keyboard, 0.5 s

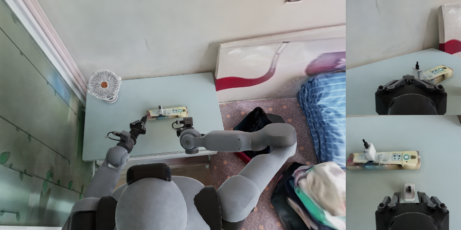R 38 1226 504, -6 85 53, 99 1 10, 42. L -162 1172 561, 39 32 86, 91 0 -42, 0. Camera 1268, -2 90 43, 100 2 0

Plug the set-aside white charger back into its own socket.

R> f10 w4
